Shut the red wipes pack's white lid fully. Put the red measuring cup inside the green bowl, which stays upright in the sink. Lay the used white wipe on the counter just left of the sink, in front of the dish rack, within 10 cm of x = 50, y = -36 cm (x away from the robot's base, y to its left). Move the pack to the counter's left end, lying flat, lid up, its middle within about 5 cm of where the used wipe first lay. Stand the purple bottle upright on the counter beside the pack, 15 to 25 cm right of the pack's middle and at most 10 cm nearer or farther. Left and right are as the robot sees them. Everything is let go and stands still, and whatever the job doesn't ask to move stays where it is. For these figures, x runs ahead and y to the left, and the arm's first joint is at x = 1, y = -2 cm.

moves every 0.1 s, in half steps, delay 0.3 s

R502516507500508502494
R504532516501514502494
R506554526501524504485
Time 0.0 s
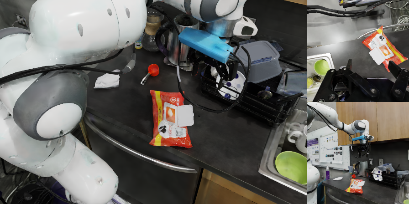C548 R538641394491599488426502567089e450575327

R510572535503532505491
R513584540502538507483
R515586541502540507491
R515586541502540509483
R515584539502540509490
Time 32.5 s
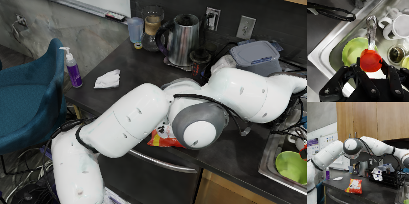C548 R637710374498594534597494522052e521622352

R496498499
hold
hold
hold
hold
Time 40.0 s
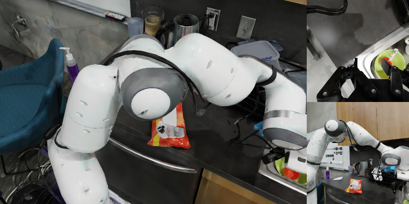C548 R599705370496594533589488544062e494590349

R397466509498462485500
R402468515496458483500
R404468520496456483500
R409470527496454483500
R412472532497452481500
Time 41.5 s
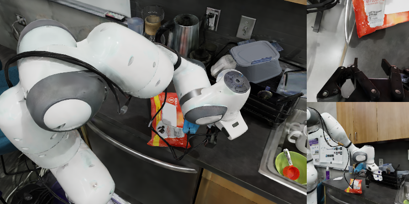C548 R546701389496598521520480596062e457575332

R441478555498450485500
R443478556498450485500
R445478556498452485500
R444478558497452487500
R446478559497454487500
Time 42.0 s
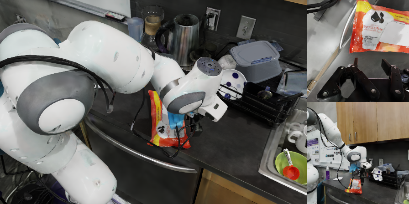C548 R531701400496598517486483597062e452575330

R448476561497456487500
R449476564497458489500
R449476566497460489500
R450476568497460489500
R452476570498462491500
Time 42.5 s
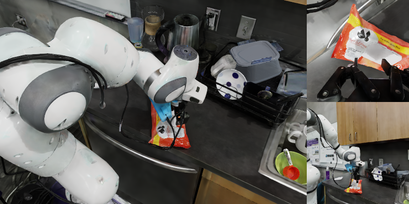C548 R517701411496599513457487589062e449575329

R455476573498464491500
R458476578498466493500
R459478583496466493500
R460482585496466493500
R458488586493466494500
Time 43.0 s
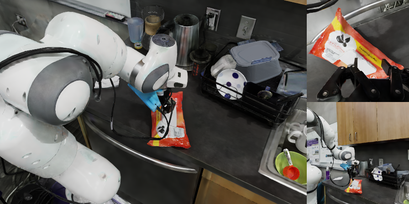C548 R503700422498599511436490576062e449575330

R457490588493466496500
R459492589493468496500
R459494591493468496500
R459494591492468498500
R457494590492468498500
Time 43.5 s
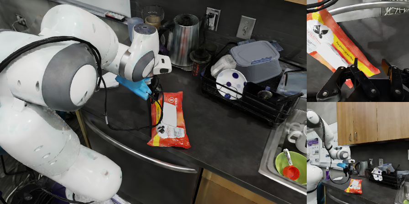C548 R491699434499600510421493561062e449575335

R456494592492470498500
R456496594492470498500
R456496594492470498500
R455498596492470498500
R455498598490470498500
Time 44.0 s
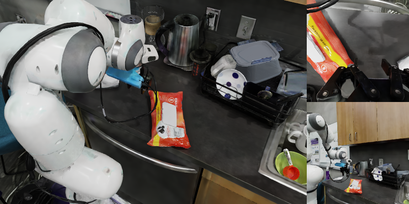C548 R479700447499600508411496545062e451575344

R455500596490470498500
R455500598492470498500
R457502597492472498500
R463502592492474498500
R476500579494480499500
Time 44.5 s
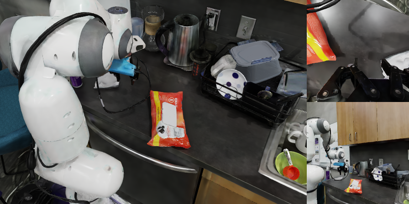C548 R467701461499600505404498527062e453578355

R483498570494482499500
R489496559495484497500
R493494554495486497500
R494492550495490497500
R497492545497492497500
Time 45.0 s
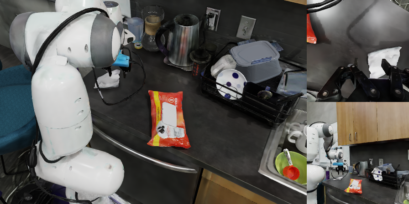C548 R458703472499600503401498513062e454581364

R500492541496492499500
R503494538496492499500
R503494536497492497500
R503492538497494497500
R504492532497496497500
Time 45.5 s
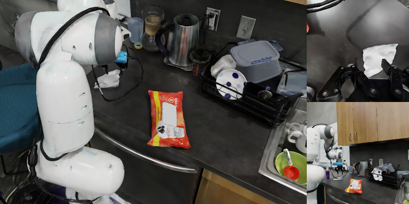C548 R454703476499600502400499507062e455583369

R509492529
R513490524
R515490522
R516490520
R516490520
